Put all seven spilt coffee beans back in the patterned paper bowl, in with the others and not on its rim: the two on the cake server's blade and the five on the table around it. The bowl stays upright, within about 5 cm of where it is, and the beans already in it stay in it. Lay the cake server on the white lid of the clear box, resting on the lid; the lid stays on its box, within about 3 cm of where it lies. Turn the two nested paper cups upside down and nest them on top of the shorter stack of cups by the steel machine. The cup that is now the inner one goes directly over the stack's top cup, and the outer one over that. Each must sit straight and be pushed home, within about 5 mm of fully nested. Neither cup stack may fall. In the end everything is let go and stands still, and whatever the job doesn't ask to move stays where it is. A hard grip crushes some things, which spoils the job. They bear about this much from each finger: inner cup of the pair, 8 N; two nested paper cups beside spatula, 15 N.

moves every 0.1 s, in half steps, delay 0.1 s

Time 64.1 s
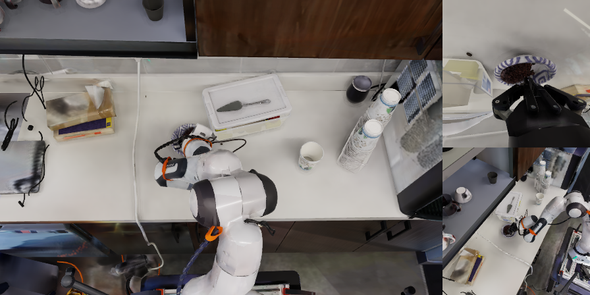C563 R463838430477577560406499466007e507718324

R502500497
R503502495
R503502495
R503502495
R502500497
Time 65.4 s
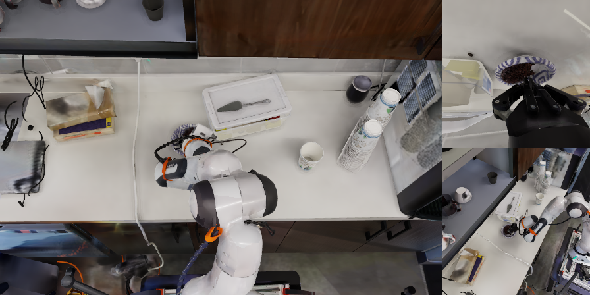C563 R464838430478577560406500465007e507717323

R509476484500502500514
R519456467500500500505
R543448433502504501500
R564446401503506502500
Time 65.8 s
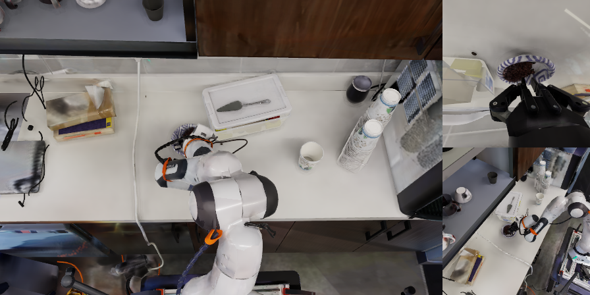C563 R465835428478576561406500466021e508715320

R599466407505508503500
R624486424508510502500
R635506462507510504500
R628516497509510505500
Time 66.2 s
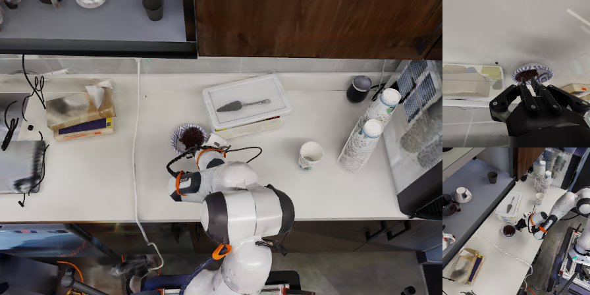C563 R481831417481576562405502469021e516709311

R606522524509508508500
R582526542510506510500
R546538556510504510500
R520546569510502510500
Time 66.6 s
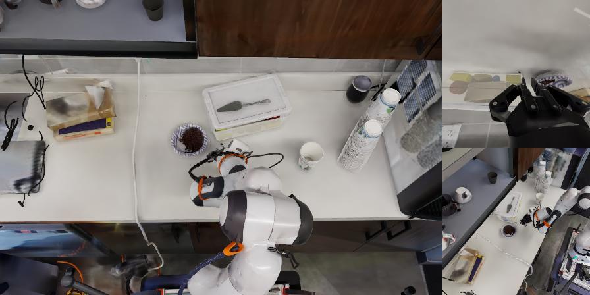C563 R500835416485576564403503474021e526711310

R495546573511498509500
R482544572509498508500
R479536562509498505500
R483528555509498505500
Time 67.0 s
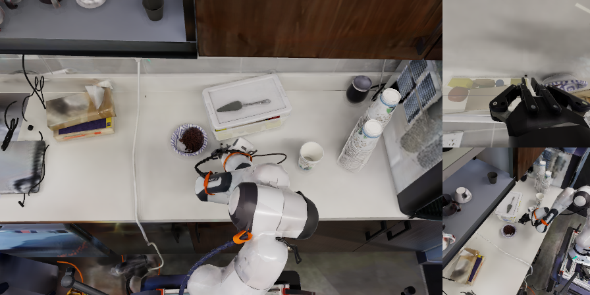C563 R502841421483575564403500475021e531717316

R488518541508498502500
R492510534508500502500
R495506529508500502500
R495504525508500502500
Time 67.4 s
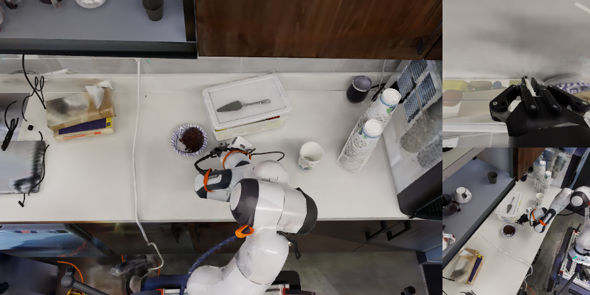C563 R501843424482574564403500474021e532720319

R495504525508500502500
R496504523508500502500
R495506520506500501500
R497506514e499512513
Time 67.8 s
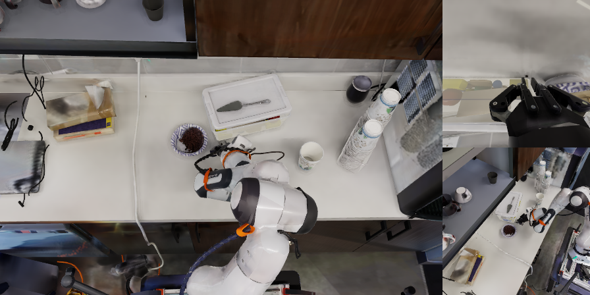C563 R501843426482573566403500474021e532721320

R497504510
R498498503
R497494501
R499492497
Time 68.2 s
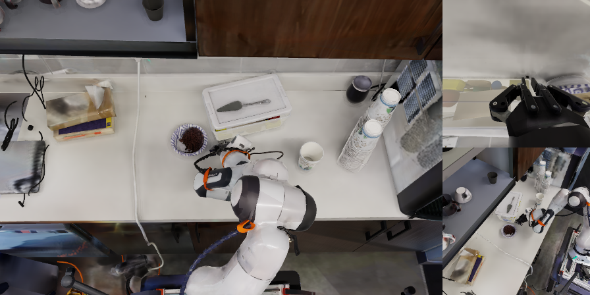C563 R500845428482572567403500474021e532724322

R500494496
R500496496
R500496496
R500496496
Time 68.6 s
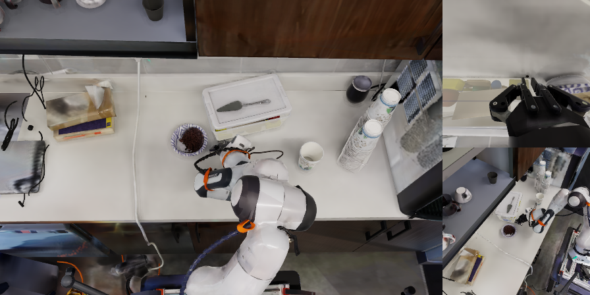C563 R500845428482572567404500474021e532724322

R500496496
R500496496
R500496496
R501496494
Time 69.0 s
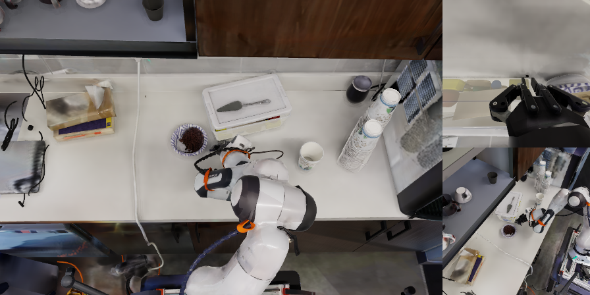C563 R500844428482572567403500474021e532723322

R501498494
R500500493
R500502496
R499502497
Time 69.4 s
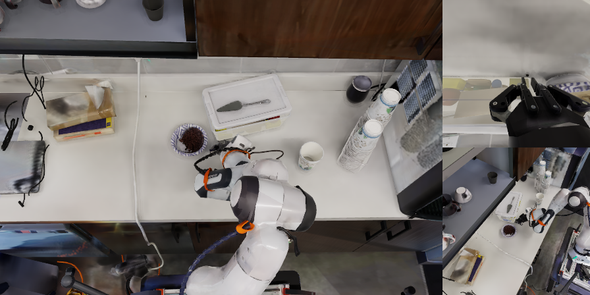C563 R500844428482572567403500474021e532723322

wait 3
R498508503
R497514510
R495516513
R495518518
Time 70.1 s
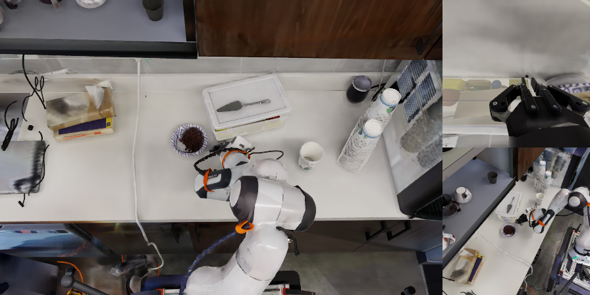C563 R500844427482572567404500474021e532723322

R496518519
R497518521
R498518520
R499518518
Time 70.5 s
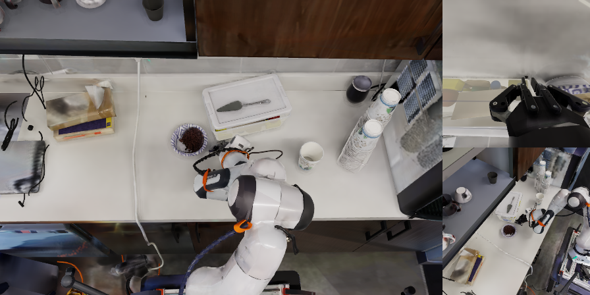C563 R499845427482572567404501473021e531723322

R499516518
R499516518
R498514515
R499512511
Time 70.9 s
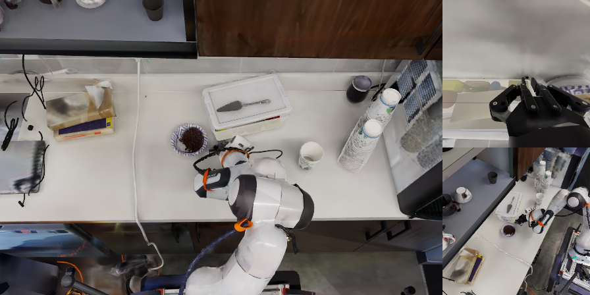C563 R499846429482572567403500474021e531724323

R499506506
hold
hold
R500502496
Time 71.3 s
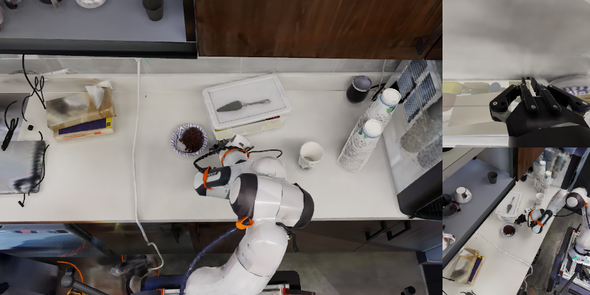C563 R499847430482572567403499475021e532726325

R500502496
R500502496
R500502496
R500502496
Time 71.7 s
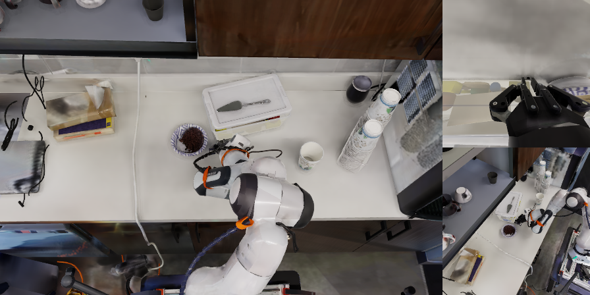C563 R499847430482572567403500474021e532726325

R500502496
R500502496
R500502496
R500502496
R500502496
R500502496
R500502496
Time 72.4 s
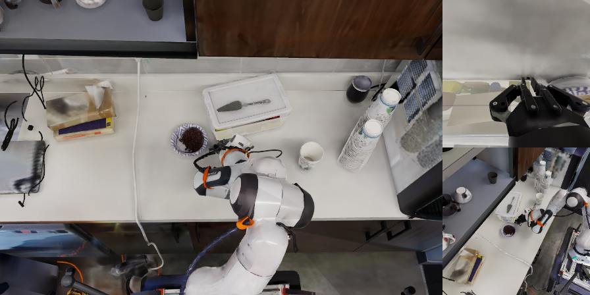C563 R499847430482572567403500474021e532726324

R500502496
R500502496
R500502496
R499502497500500500479
R499502497500500500479
R498502496500500500482
R497502498500500500492
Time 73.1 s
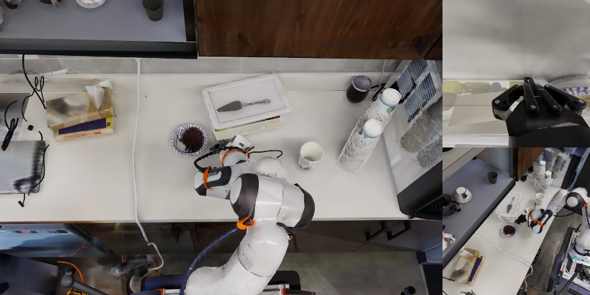C563 R500847430482572567403500474008e532726324

R497502498500500500492
R497502498500500500492
R497502498
R497502498
R497502498
R497502498
R501480478
R506458457
R483432433498498499492
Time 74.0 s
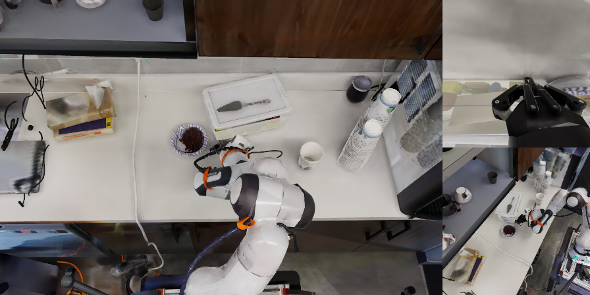C563 R499847428482572567403499474008e532724323

R462406421498496496492
R415394426498494496492
R377394432496494495492
R359416465494494494492
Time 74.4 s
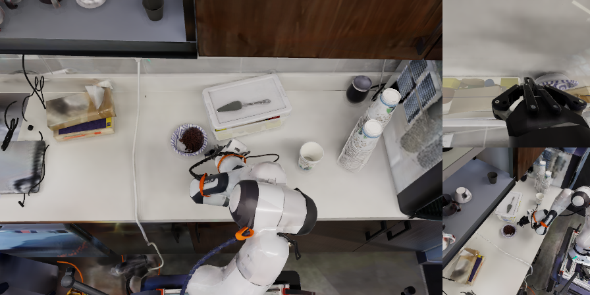C563 R492840420479573565404498471008e529718318

R354432497492496493492
R380456544494496494492
R409474582496498495491
R445494596
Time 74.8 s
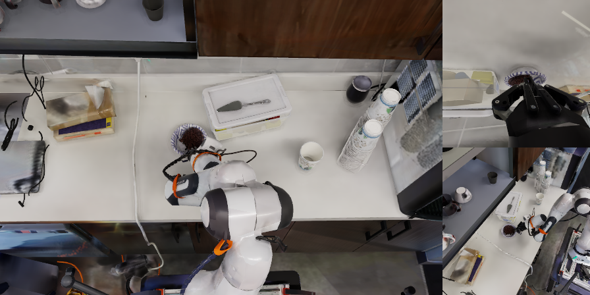C563 R468835417477577559406498466008e513712315

R469512595
R480520579
R485524563
R489510551
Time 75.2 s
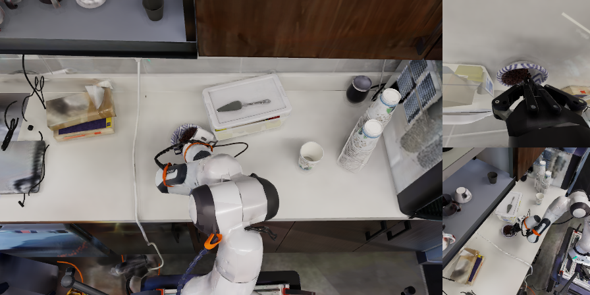C563 R465839424478578558406499466008e508715320

R491494543506500501492
R493480540509500500491
R495472536509500500492
R496470532509500500491
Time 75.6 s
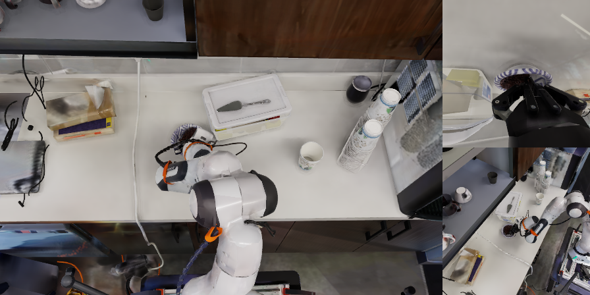C563 R464842426478579557406499465008e507717323

R496470532509502500491
R496476528507502500492
R496482519
R498490508
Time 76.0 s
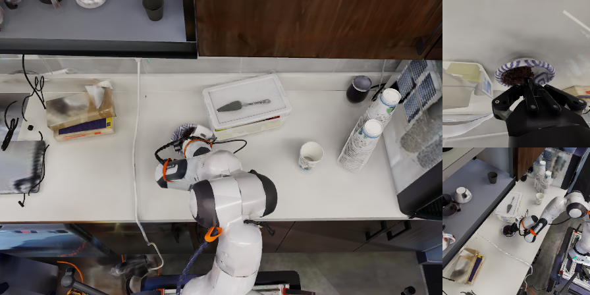C563 R463839430478577560406500466008e507717323

hold
R502500497
R503500495
R503500495
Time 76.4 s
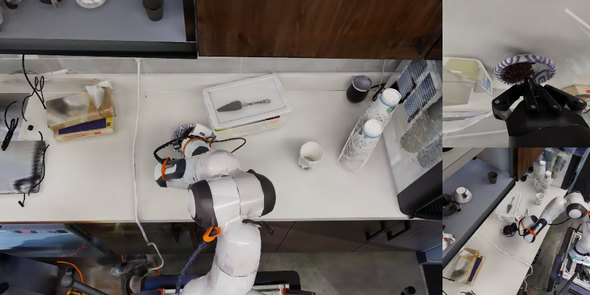C563 R463838430478576561406500465008e506717323

R502500497
R500500496
R500500496
R500500496
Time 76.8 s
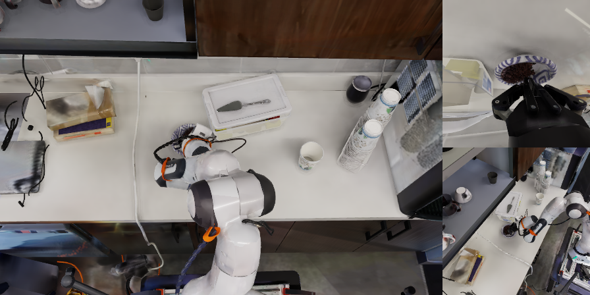C563 R463838430478577561406500466008e506717323

R500500496
R502500497
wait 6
R501496498499500502540
R501494498499500502540
R498470476490506506540
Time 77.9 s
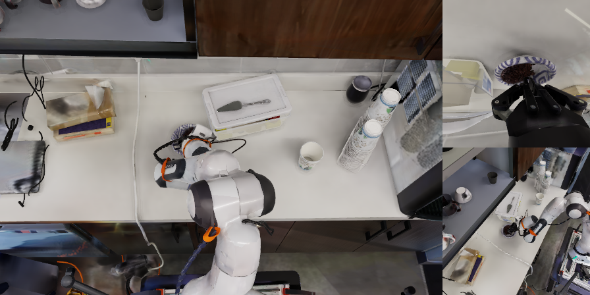C563 R464838430478577561406500466014e506717323

R495446453478514510540
R510420414461528517540
R527396384449538521540
R567394363442550520540
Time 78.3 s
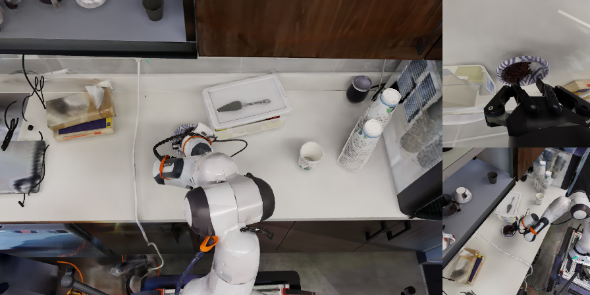C563 R464833425479581554403491476053e504711315

R603402352441558519530
R632418345441564519521
R644434345441566519511
R650444355445568528500
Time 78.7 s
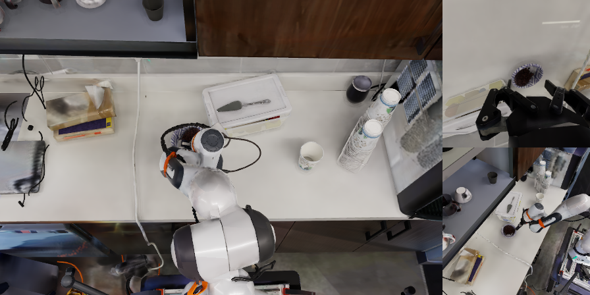C563 R481818404482593532404477514088e501698287

R653450366450570536500
R653454385461576549500
R652458400471578559500
R645464419482580568500
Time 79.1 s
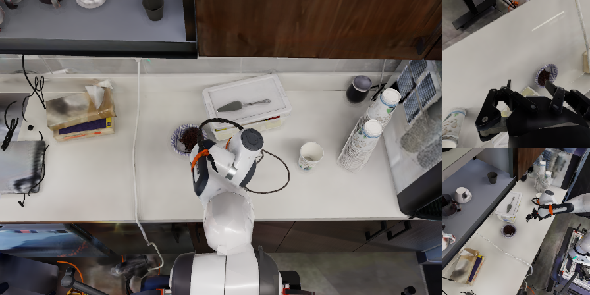C563 R503812389474594521420467550088e502695272

R642468434489582572500
R639470450495582573500
R637472461497580574500
R639474474499580575500
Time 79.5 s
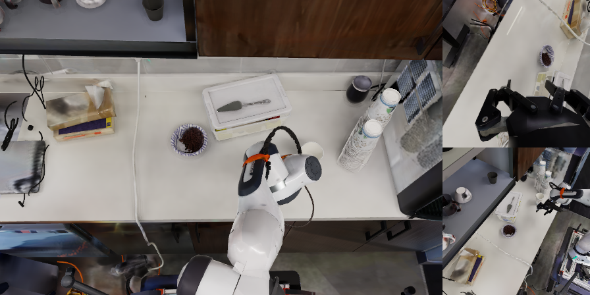C563 R529806377451580536472447580088e506695265

R642476485500580576500
R649482498500580576500
R655486508499580578500
R659494517498580577500
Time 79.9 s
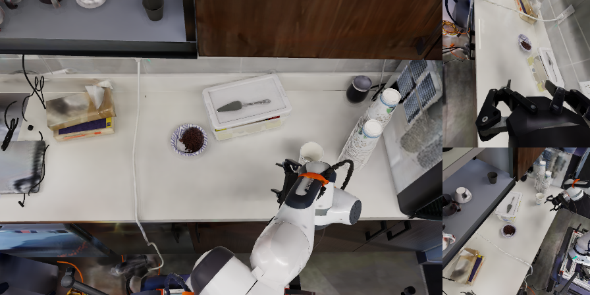C563 R547802373446561558522444580088e510695266

R662502523498580577500
R652530532499578578500
R644554538500578576500
R617588546502570568500
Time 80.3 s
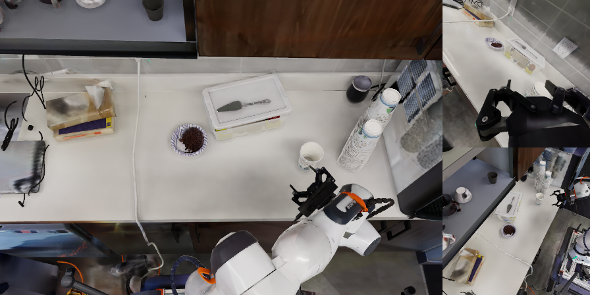C563 R569800375458540581572461557088e518697273

R593614551501560558500
R567628552502550549500
R552634555501542542500
R539622552503534534500e567564621
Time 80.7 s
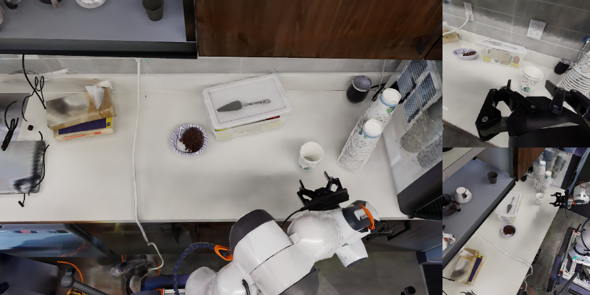C563 R581813380478529593595484527088e527701286

R535612548502528529500e558564609
R530590540502520520500
R528570532501514514500
R524546523500506507500
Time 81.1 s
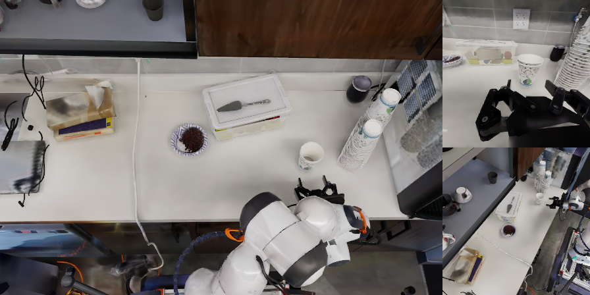C563 R584827385489525596599498512088e533707297

R520528518
R514518515
R511512513
R509514512
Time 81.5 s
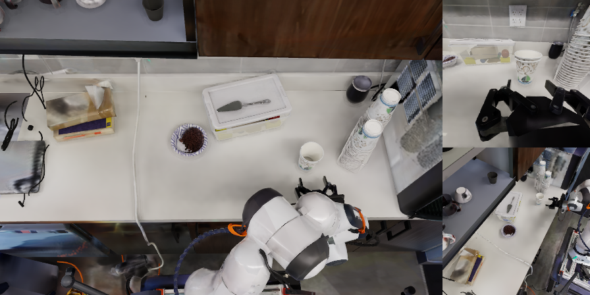C563 R586830386491525596600499509088e535709301

R507514511
R505514507
R501510505
R501504503
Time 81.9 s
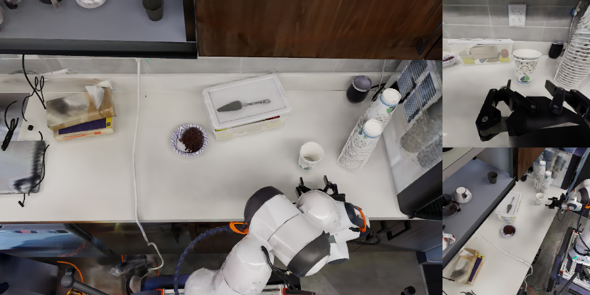C563 R587831387491525596600500510088e536710303

hold
R500494500
R499494497
R499494497
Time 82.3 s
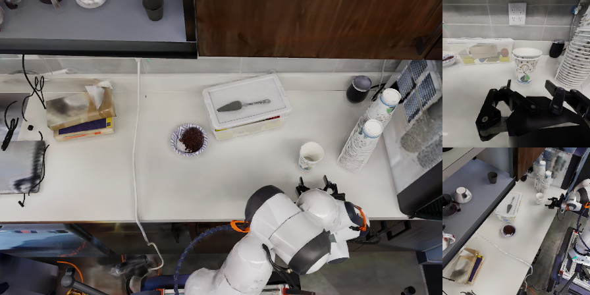C563 R587832387490525596599500510088e537711303

R499494497
R499494497
R499494497
R499494497
R499494497
R497494498
R497496498
R497498498
R496500495
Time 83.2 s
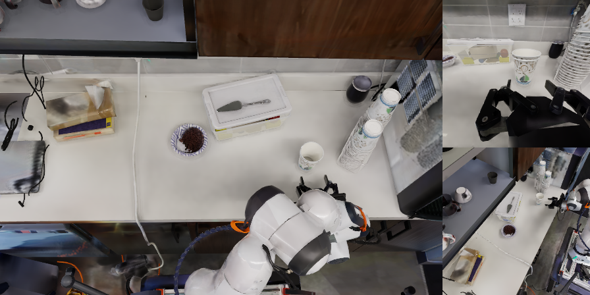C563 R587831388490524597600500510088e537711303

R496502495
R498502496
hold
hold
